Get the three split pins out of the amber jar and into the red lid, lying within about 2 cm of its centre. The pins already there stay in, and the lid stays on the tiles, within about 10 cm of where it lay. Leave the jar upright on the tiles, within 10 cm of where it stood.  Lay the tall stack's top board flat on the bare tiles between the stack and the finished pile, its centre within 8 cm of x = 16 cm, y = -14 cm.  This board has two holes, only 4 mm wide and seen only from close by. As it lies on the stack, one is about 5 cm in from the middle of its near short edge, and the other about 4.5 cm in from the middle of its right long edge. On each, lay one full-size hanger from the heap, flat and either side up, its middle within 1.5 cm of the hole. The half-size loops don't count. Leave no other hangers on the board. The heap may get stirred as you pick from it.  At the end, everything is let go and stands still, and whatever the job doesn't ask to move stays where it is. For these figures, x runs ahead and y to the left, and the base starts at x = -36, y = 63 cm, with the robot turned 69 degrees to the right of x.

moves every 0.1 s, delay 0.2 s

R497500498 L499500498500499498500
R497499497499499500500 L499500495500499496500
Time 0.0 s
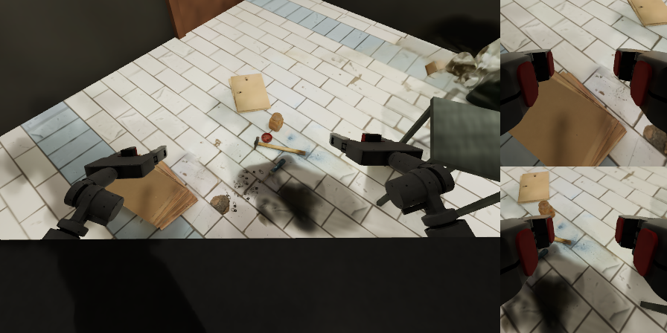C558 R592688401497567574600503502106e609631252 L389708397496568573600503502106e386632245 E500560

R490499490497498502500e521496502 L496499491501497491500
R483498484496498504500e526495502 L492499486501495486500
R476499474494497506500 L488498479501492480500
R468499468492496507500 L485497474501491476500
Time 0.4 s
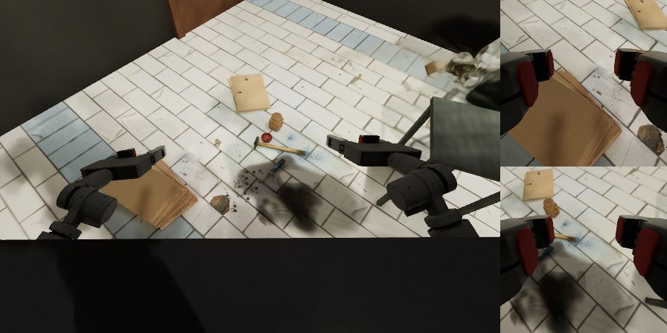C558 R587687397493569572600506504106e612630252 L387707394501567574599492507106e381631241 E500560

R462499463491495508500e516496503 L482497470501489472500
R459498461491495509500e518495503 L481497468501489470500
R460499461491495509500 L481496469501489470500
R460499461490495509500 L480496469501488470500
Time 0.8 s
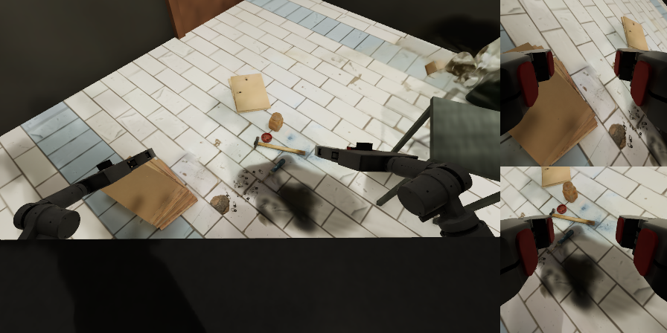C558 R571686381479576562598520509106e616629253 L380706382514562577587455520106e365624230 E500560

R458498461490495509500 L479495469501488470500
R458498461491495509500e502499502 L482496472501489472500
R477499478495497506500e506498501 L484499480500492483500
R478500478495497505500 L483497481500493485500
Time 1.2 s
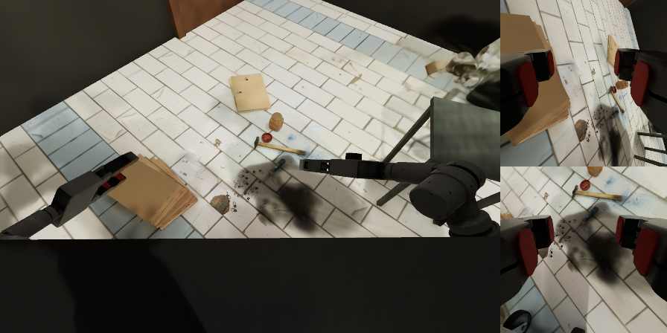C558 R553685364464580548593535511106e617629253 L372704370525552582557424531106e340606226 E500560

R467499468492497507500 L485496477501492479500
R458498461490496509500 L487495478501493480500
R458498461491495510500 L491496481501494483500
R462499464492495509500 L493497487501495487500
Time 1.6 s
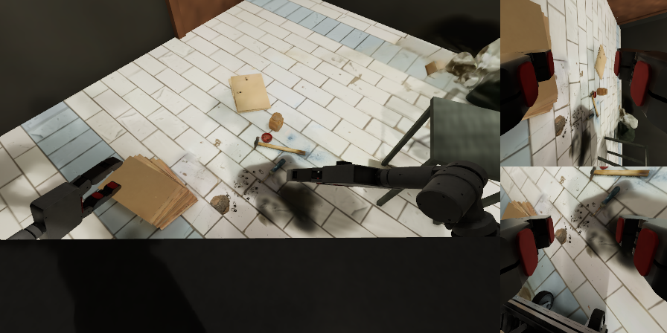C558 R540685351454581538589545511106e616629253 L365703362529544585532412535106e329595234 E500560

R466499468492496508500 L495498490501496491500
R472500474493497506500 L498499493500498494500
R477500478495497505500 L500500495500499496500
R485500485497498503500 L500500497
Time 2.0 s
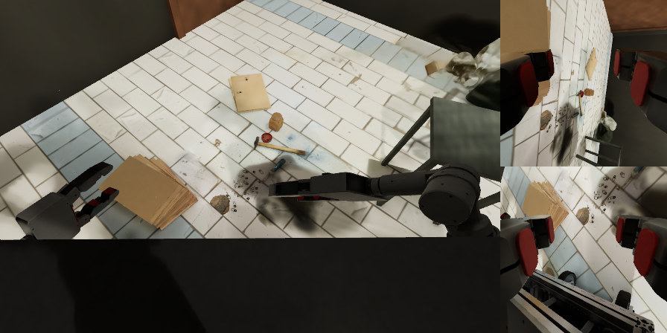C558 R525684337443578525582557510106e613630252 L363702359530538587518408535106e329596234 E500560

R490500490498499502500
R495500495
R498501498499499501500
hold
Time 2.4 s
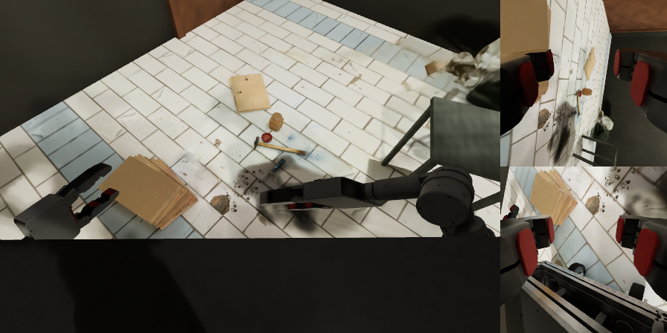C558 R520684331439577521579560509106e611630251 L362702358530538588517408534106e329596234 E500560

hold
R502501501
R502501501
R501500501
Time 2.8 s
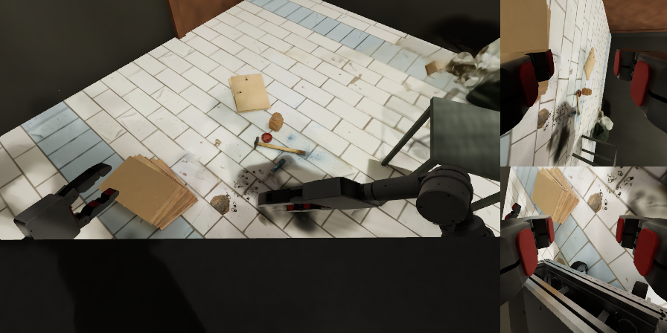C558 R519684331438576520579561509106e610630251 L362702358530538588517408534106e328596235 E500560

hold
B499505495
B499510492
B499515488
B498518487
B498520485
B497520484
B497520484
B497520484
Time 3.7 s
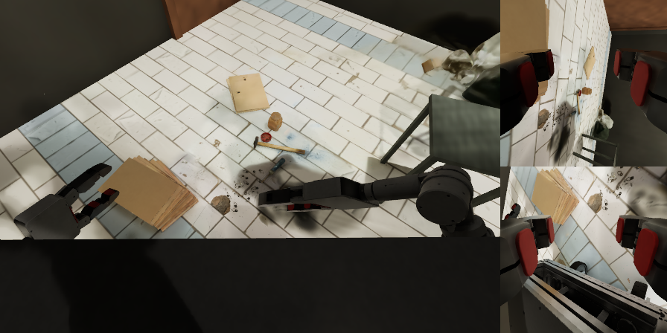C559 R521685323439576521579561507106e610631241 L365703354532538587518408534106e329597231 E500560

B498520484
B498520484
B498520484
B497520484
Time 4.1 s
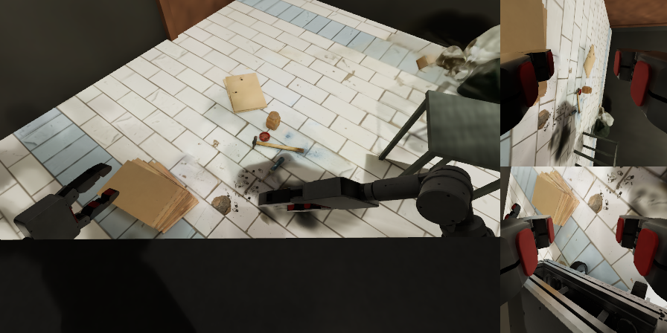C560 R520686323439576521579561508106e610632242 L363704353531538587517408534106e328598229 E500560

B497520484
B497520484
B497520484
B498520484
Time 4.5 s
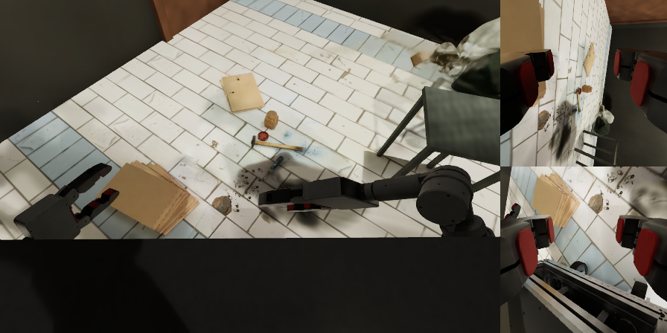C559 R524685324438576520579561508106e615631243 L367702352530538587517408534106e333596228 E500560

B498520484
B498520485
B498520485
B498520484
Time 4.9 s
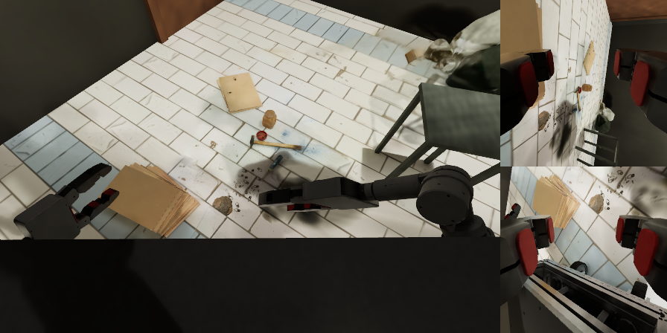C560 R525685321439576522579561506106e613631238 L369703354533538586518408534106e331597231 E500560

B498520484
B498520484
B498520484
B498520484
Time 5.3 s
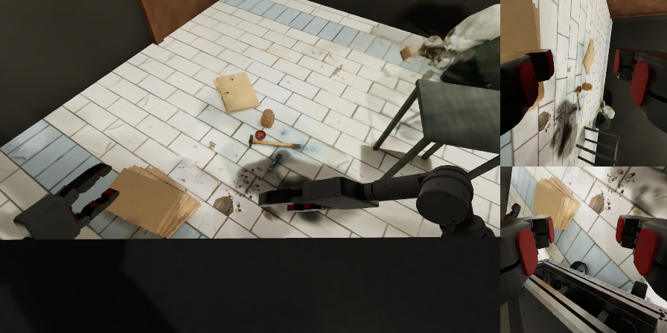C559 R523682323439576521579561507106e613628241 L367700354532538587517408534106e331594231 E500560

B498520484
B499516488
B499511492
B500506495
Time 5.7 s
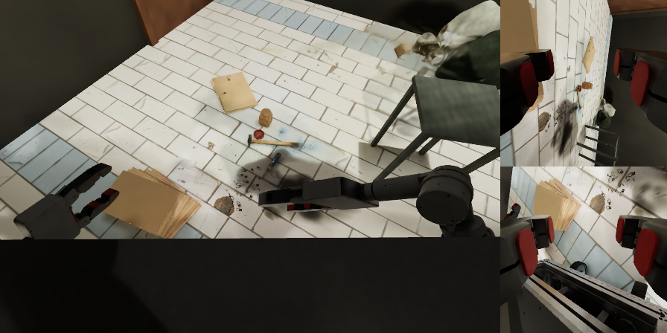C560 R520684319439576522579561506106e610631237 L364702351533538587518408534106e328596228 E500560

hold
hold
hold
hold
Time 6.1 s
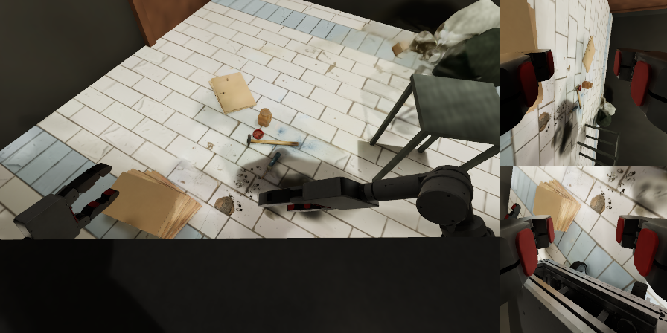C559 R521685324439576521579561508106e612632243 L365703354531538587517408534106e330597230 E500560

hold
R500508500e500507499 L500507500e500507500
R500514500e500514499 L500514501e500514500
R500518500e500519500 L500518500e500518500
R500519500e500519500 L501518500e499518500
R500519500e500519499 L500519500e500518500
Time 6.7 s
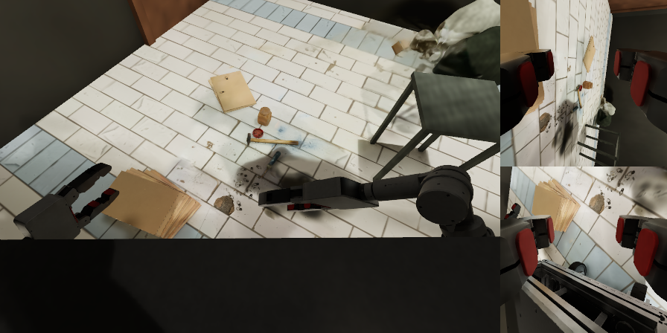C560 R523685322439576521579561508106e613631241 L366702353532538587517408534106e331596229 E500560

R501519500e500518499 L500519500e500518500
R500518500e500518499 L500519500e500518500
R500518500e500519500 L500519500e500518500
R500518500e500519500 L500518500e500518500
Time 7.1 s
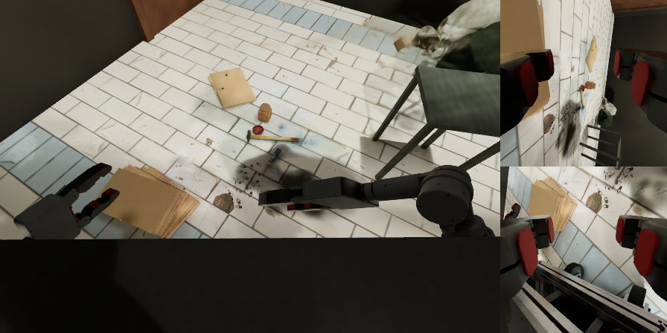C559 R524685323439576521579561508106e615631242 L368703352531538587517408534106e333597229 E500560

R500519500e500519499 L500518499e500518499
R500518500e500518499 L500518500e500518500
R500518500e501518500 L500519500e500518500
R500519500e501519500 L500519500e500518500
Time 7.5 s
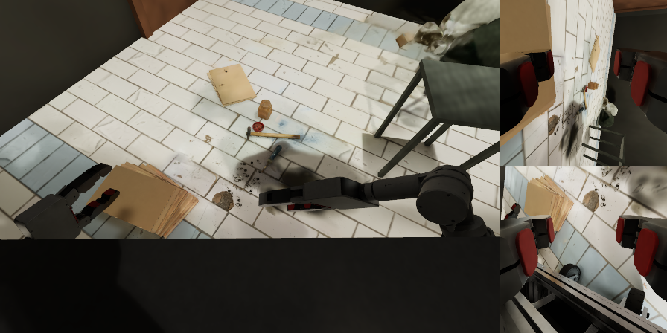C560 R524684323439576521579561507106e614630241 L368702353532538587517408534106e332596231 E500560

R500519500e500519499 L500519500e500518500
R500518500e500519499 L500519500e500518500
R500518500e500519499 L500518500e500518500
R500519500e500519499 L500518499e500518499
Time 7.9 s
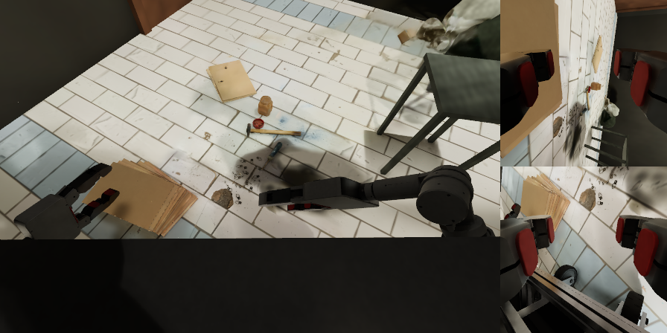C560 R523683319438576520579561509106e615629239 L366701346530538588516408535106e333595222 E500560

R500519500e500519499 L500518499e500518499
R500518500e501519499 L500519500e500518500
R500518500e501518499 L501519500e500518501
R500519500e500519499 L501519500e500518500
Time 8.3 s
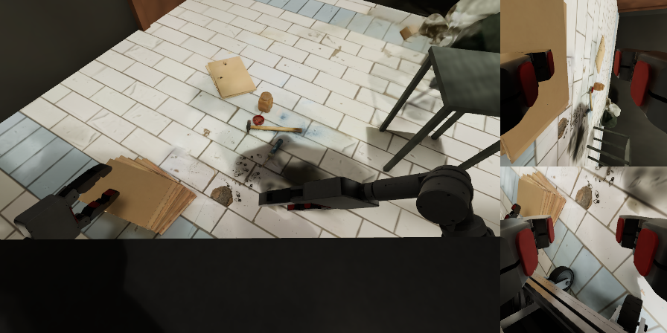C559 R520686323439576521579561507106e609632241 L364704354532538587517408534106e327597232 E500560

R500518500e500519499 L500518500e500518500
R500518500e500519499 L500518500e500518500
R500519500e500519499 L500518500e500518500
R500513500e501513499 L500513500e500512500
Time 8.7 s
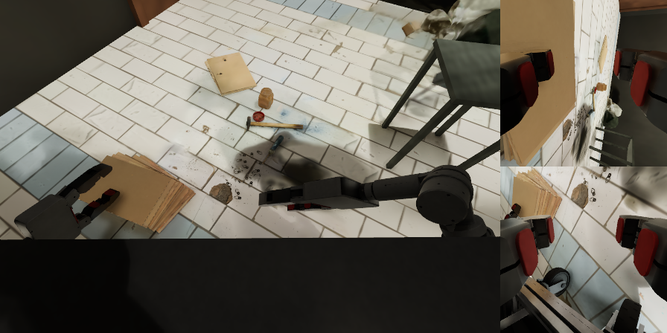C560 R521685325439576521579561507106e610631243 L365703355532538587517408534106e328597233 E500560

R500506500e501507499 L500507500e500507500
R500503500e500504500 L500504500e499503499
R500503500e500505500 L500504499e499503499
R500503500e501506500 L500504499e498503499
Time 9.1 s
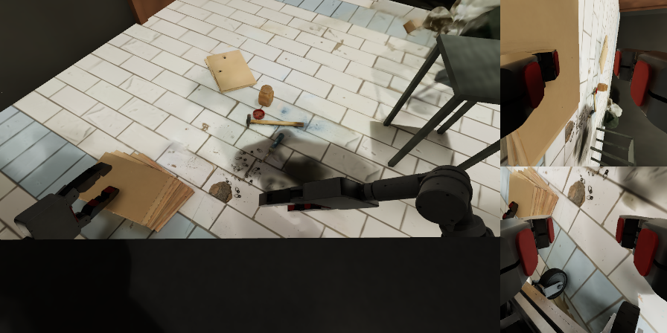C559 R523684324439576520579561508106e614629243 L367700353531537587517407534105e332595229 E500560

R500504500e501505500 L500505499e499503500
R500503500e500504499 L500504499e499503500
R500503499e500505500 L500505500e499503500
R500503500e500506500 L500505499e499504499
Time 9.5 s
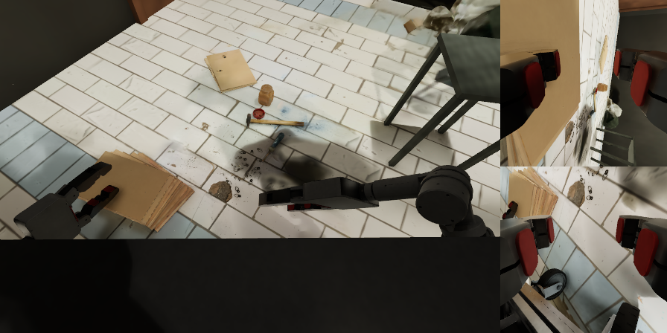C559 R523684324439576520579561508106e614629243 L367700353531537588517407533103e332595229 E500560

R500503500e500507501 L500504499e498503499
R500504500e501505500 L500506499e499504499
R500503500e501504500 L500505499e499503500
R500504500e500505500 L500505499e499503500
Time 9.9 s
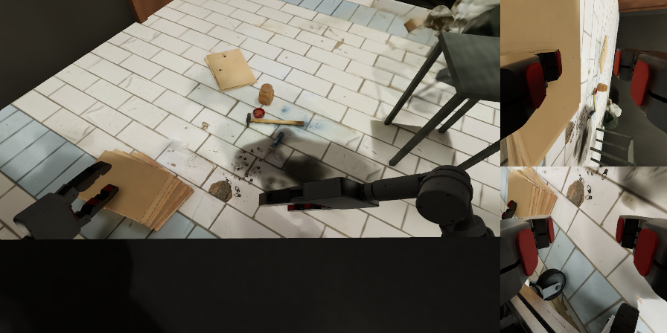C559 R523683323439576520579561508106e614629243 L367699354531537588516407533101e332595229 E500560

R500504500e500506501 L500505499e498503499
R500503500e501507501 L500505499e498503499
R500504501e500506501 L499507498e499504499
R500503500e500504500 L499506498e500503500
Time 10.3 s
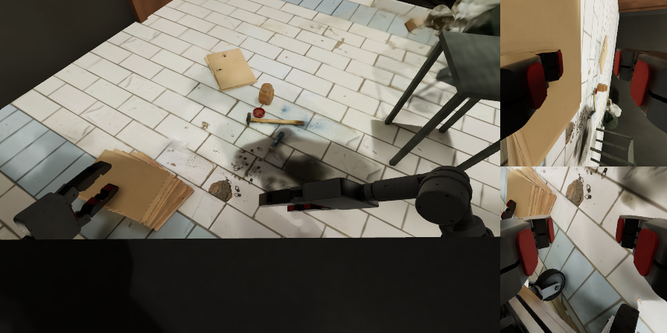C560 R522685322439576521579561508106e613630240 L366700352531536588516407533099e331596227 E500560

R500502500e500504500 L500505499499500500505e499502500
Re501504501 L500504499499500500506e498501499
Re501504501 L500503499499500500506e498501499
Re500504500 L500503499500500501506e498501499
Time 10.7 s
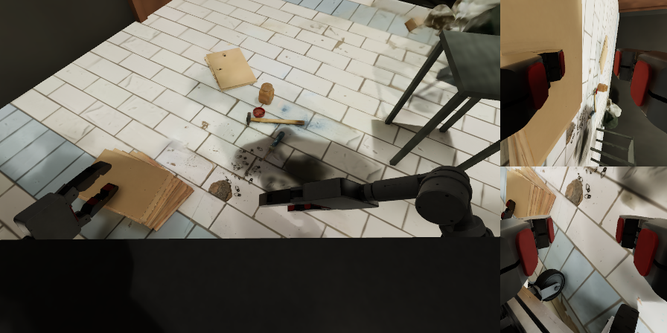C560 R522685321439576520579561508106e613630240 L366700352531536588516407533097e331596227 E500560

Re500504500 L499504498500500501506e499502500
L499504498499500500506
L500504498499500500506
L500504499499500500506
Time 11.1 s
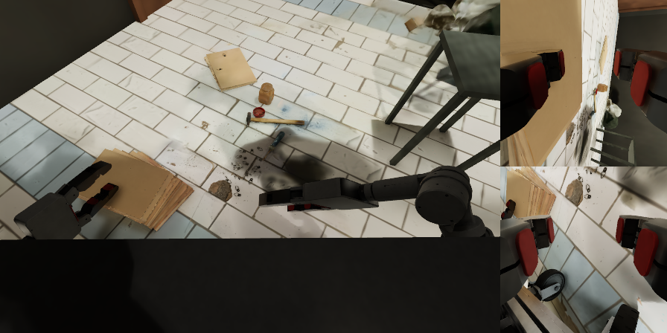C560 R522685321439576520579561508106e613630240 L366700352531536588516407533097e331596227 E500560

L500504499499500500506
L500504498499500500506
L500503498500500501506
L499503498500500501506
L500504498499500500506
L500504499499500500506
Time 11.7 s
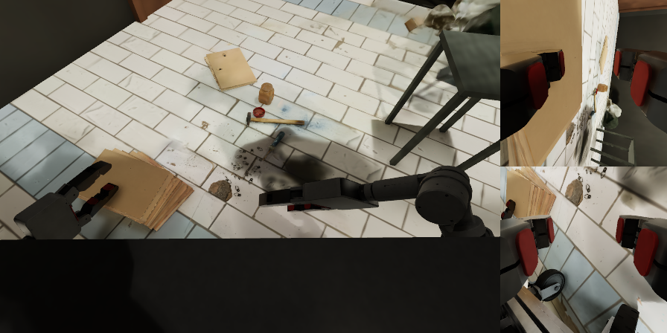C560 R522685321439576520579561508106e613630240 L366700352531536588516407533097e331596228 E500560

L499504499499500500506
L500504498499500500506
L500504498500500500506
L499499496499500500506
L498494494499500501506
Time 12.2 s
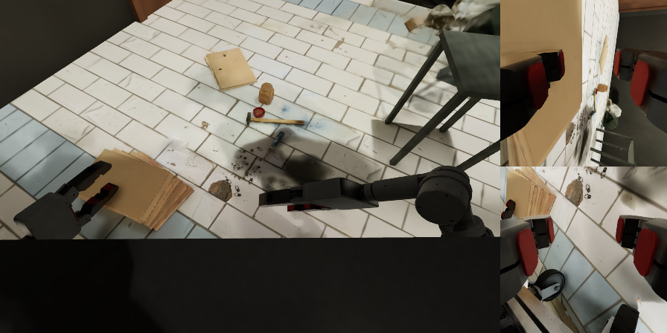C560 R522685321439576520579561508106e613630240 L366700352531536588516407533097e331595227 E500560

L496496488
L494498483
L493500480
L492502478
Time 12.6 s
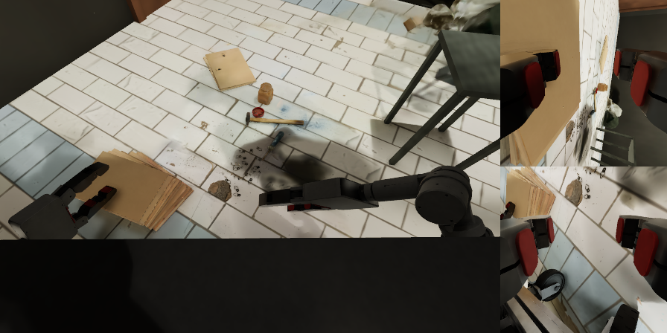C560 R523685321439576520579561508106e613630240 L365698348531537588517407534105e329592226 E500560

L491502477
L491502476
L493499479
L494496481
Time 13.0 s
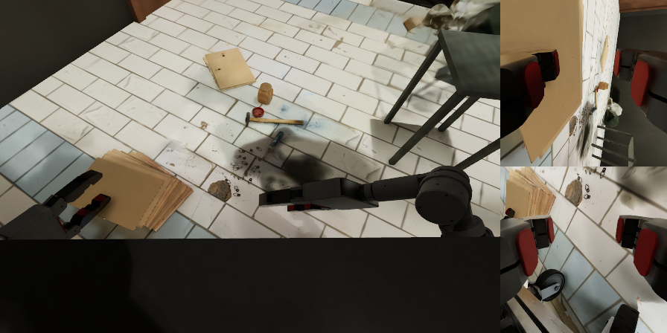C560 R522685321439576520579561508106e613630240 L361697339531537588517407534105e328589223 E500560

L496489487
L498483493
L496488485
L493495474
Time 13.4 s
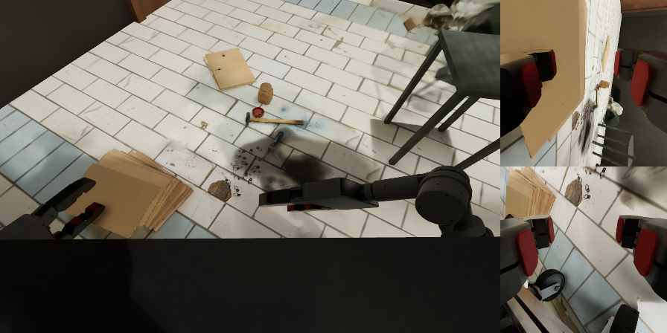C560 R522685321439576520579561508106e613630240 L360694332531538587517408535106e326585221 E500560

L491499463
L490501456e503497478
L492509462e507506477
L494516470
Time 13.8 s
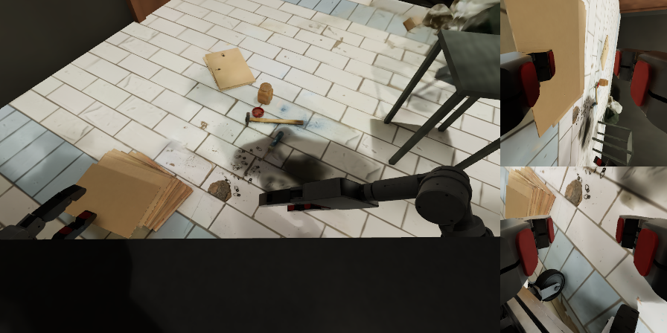C560 R522685321439576520579561508106e613630240 L356692319531538587517408535106e326582218 E500560

L497522486
L500526497
L501521502
L501514502
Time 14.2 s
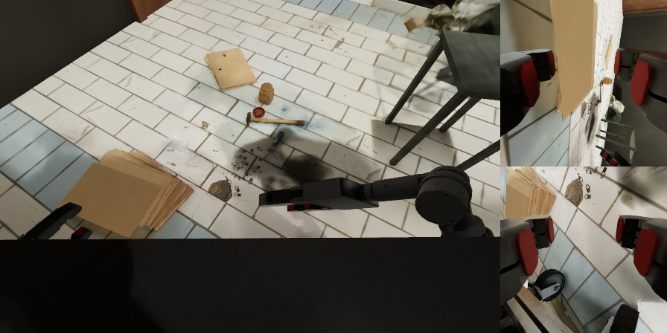C560 R522685321439576520579561508106e613630240 L354701311531539587517408535106e330588213 E500560

L501506502
L501502501
hold
hold
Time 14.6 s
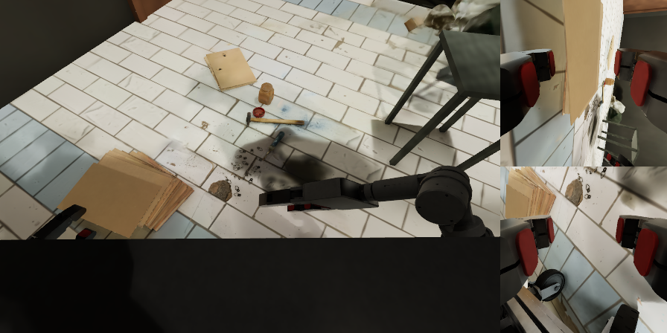C560 R522685321439576520579561508106e613630240 L354704312530539587517408535106e333594213 E500560

hold
L503500507
L506499514
L508499519500500499500
L509499522
L507499519
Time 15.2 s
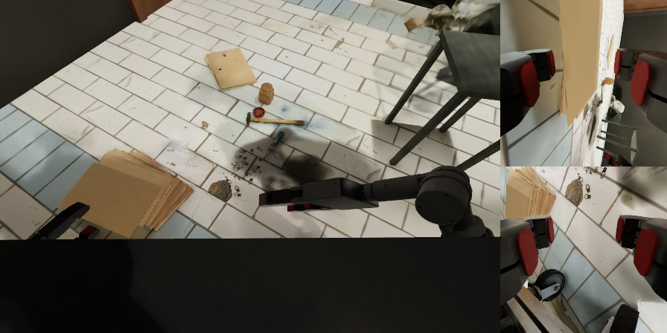C560 R522685321439576520579561508106e613630240 L357704316531539587516408535106e332593214 E500560

L505500513
L503500506500499500460
L501500502500499500460
L499501500500500500460
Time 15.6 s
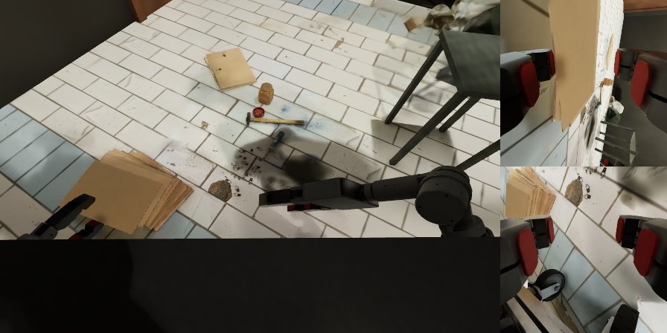C560 R522685321439576520579561508106e613630240 L359704322531538587516408535043e332593216 E500560

L500501500500500500460
L500501500500500500496
L500501500500500500475
hold
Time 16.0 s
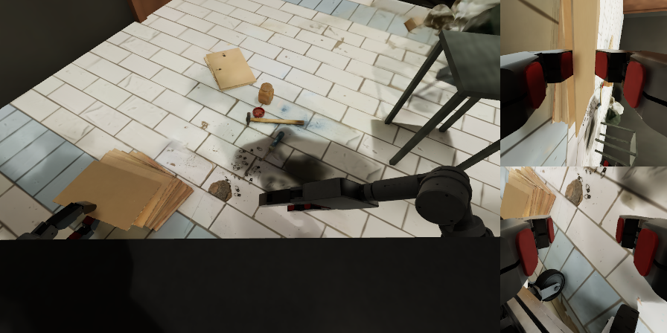C560 R522685321439576520579561508106e613630240 L359704322531538587516408535004e332593216 E500560

hold
hold
hold
hold
